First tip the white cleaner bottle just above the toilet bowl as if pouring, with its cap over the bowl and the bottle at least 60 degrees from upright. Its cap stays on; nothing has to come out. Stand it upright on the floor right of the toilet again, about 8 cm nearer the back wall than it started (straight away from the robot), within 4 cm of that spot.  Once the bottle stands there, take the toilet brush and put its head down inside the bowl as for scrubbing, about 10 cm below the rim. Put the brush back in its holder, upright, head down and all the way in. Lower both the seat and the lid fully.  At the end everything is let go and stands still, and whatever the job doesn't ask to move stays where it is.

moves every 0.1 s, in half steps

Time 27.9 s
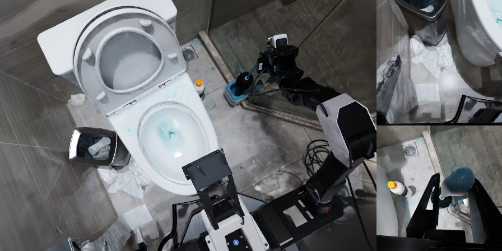C579 R566683355490561578599499513028 L446693202465557574591501542101

R480354490508486502490
R474358485508482502490
R471362482507480503490
R466382475507480503490
R463398471507480503490
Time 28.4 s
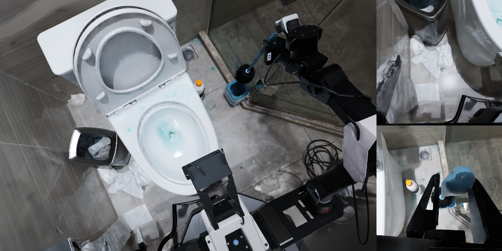C579 R561657351479561577596499528028 L446693202465557574591501542101

R457422466505478504490
R454432462505478504490
R451442459505478504490
R448446457505478504490
R447452454503476504490
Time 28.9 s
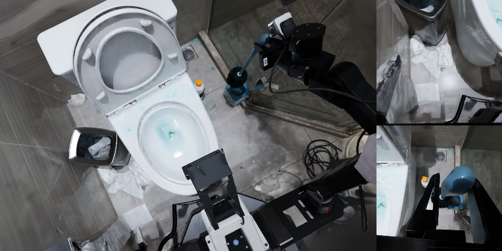C579 R548644341463560571589499546028 L446693202465557574591501542101

R444456451503476504490
R444462451502476505490
R438470450499474506490
R439476451500476504490
R440478449500476504490
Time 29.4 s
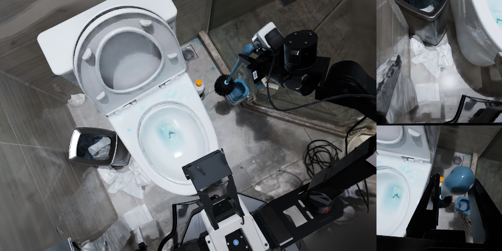C579 R535637329450559564578499563028 L446693202465557574591501542101

R441482447500474504490
R440484449500474504490
R442488450498476504490
R442490450499478502490
R442494450501478503490
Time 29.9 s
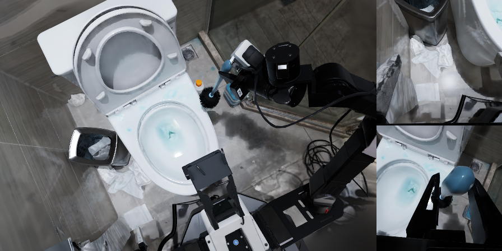C579 R522636318439559553565499576028 L446693202465557574591501542101

R441496447500478504490
R442504450498478504490
R445508449499478502490
R446514452499480502490
R446518452499480502490
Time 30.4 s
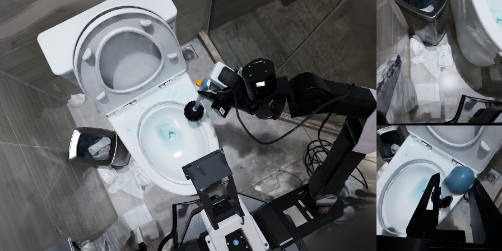C579 R508638306430558541550499586028 L446693202465557574591501542101

R451530454499482502490
R452536457499484502490
R459546460500486500490
R462550464500488500490
R470558470500490500490
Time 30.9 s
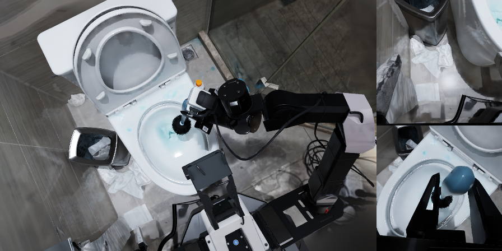C579 R496649295424558530537500593028 L446693202465557574591501542101

R476562475500494500490
R484568483
R485570484500498500490
R486570487500496500490
R486570487
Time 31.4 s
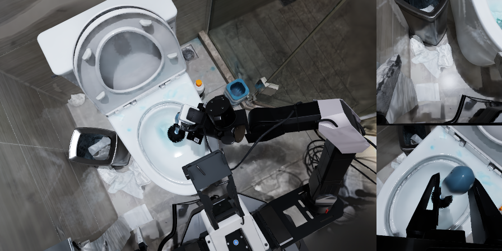C579 R491665290423558527533500594028 L446693202465557574591501542101

R487564489
R490554489500498500490
R493544492
R496522498
R498516499
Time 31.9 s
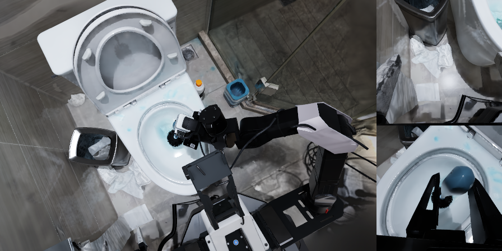C579 R488677287423559526532500595028 L446693202465557574591501542101

R496514498
R496516498
R496516498
R496512498
R497508501501498503490
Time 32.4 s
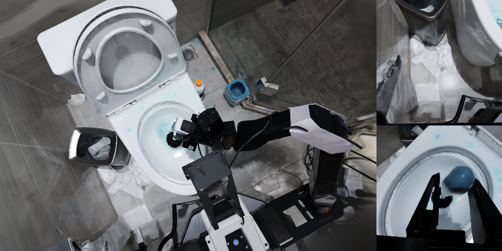C579 R487682286423559525531500595028 L446693202465557574591501542101

R498508499
R499510502
R499504502
hold
R501494503
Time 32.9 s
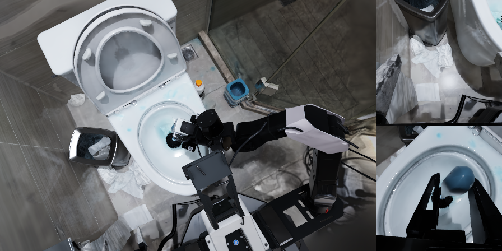C579 R487684286423559525531500595028 L446693202465557574591501542101

R501492503
R501492503
R501494503
R501494503
R501496503
hold
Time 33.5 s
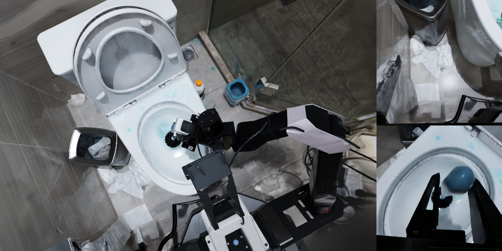C579 R487683286422558525531500595028 L446693202465557574591501542101

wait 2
R509472504
R517442510500502500490
R524404520501506503490
R523380522500506504490
R526372524499506506490
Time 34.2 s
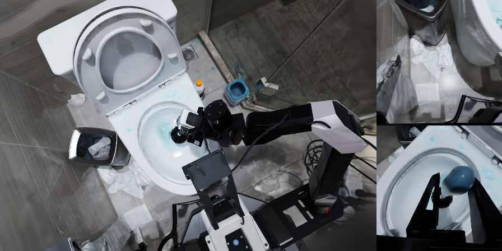C579 R493668290425560527533499594028 L446693202465557574591501542101

R528372525499506506490
R532386526500506504490
R533400529500508504490
R538422532500512504490
R538436532500512504490
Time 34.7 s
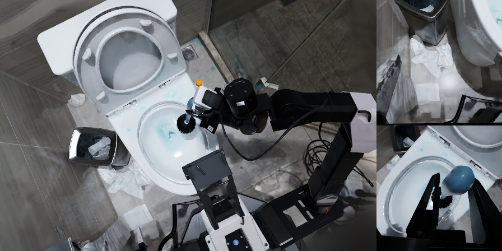C579 R501645297426559533540499592028 L446693202465557574591501542101

R543448536499514502490
R544454541499516502490
R549462546501518503490
R553470548501520503490
R557480552499522502490
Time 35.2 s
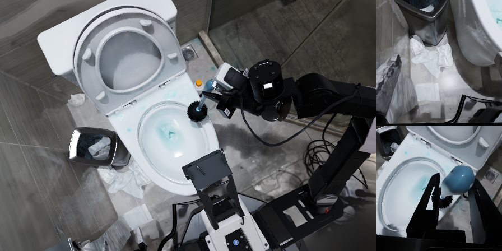C579 R511637306430558542551499586028 L446693202465557574591501542101

R556484554499524502490
R558488555502524501490
R557492552502522501490
R559498553500524500490
R559504553501524498490
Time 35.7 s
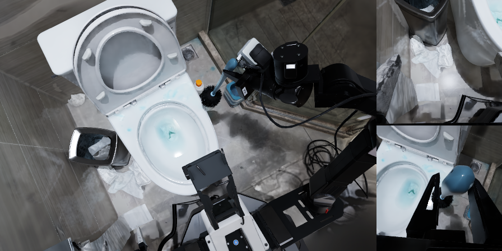C579 R526635320440558555568500573028 L446693202465557574591501542101

R557508552501524498490
R559510553501524498490
R558508555501526498490
R561510554501528498490
R559514553501526498490
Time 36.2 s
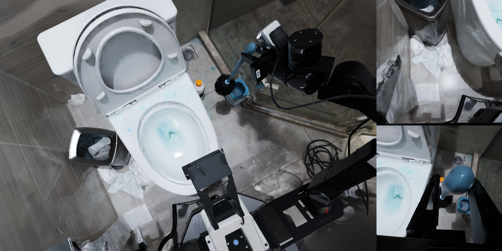C579 R538637331451558564580501560028 L446693202465557574591501542101

R559516553501526498490
R559520553501526498490
R559524553501526498490
R560528551502528496490
R557532548502528496490
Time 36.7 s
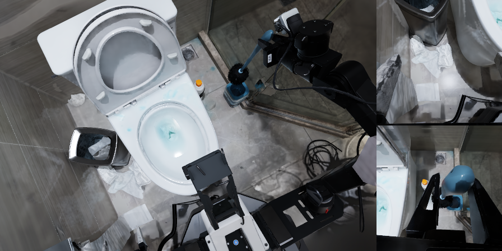C579 R553643344467558574591501541028 L446693202465557574591501542101

R550542544499526497490
R548550543496524498490
R543560536496522498490
R538566532496522498490
R531572524496520498490
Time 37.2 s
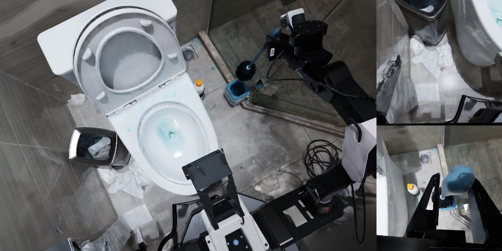C579 R562655352481559578597501523028 L446693202465557574591501542101

R527574522496518498490
R523576516496516498490
R522578515496514498490
R519580511496512498490
R517580510496512498490
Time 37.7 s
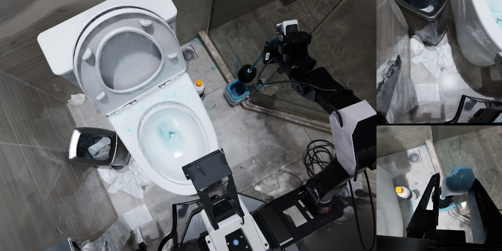C579 R567671356491560579599501511028 L446693202465557574591501542101

R512582508496508498490
R506582505498504499490
R506584501
R503584499
R499584497
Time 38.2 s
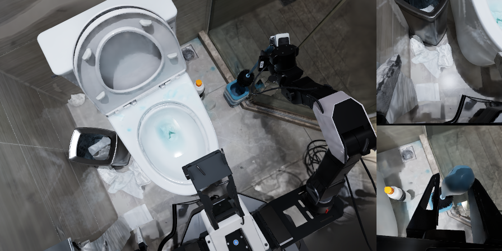C579 R569689357493560580600501508028 L446693202465557574591501542101

R499584497
R499580497
R499578497
R499568497
R500562496
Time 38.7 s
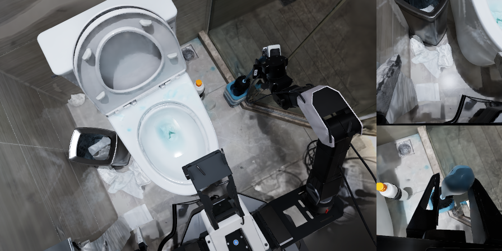C579 R569705357493560579600501508028 L446693202465557574591501542101

R501558498
R499556497
R499562497
R499566497
R500568496
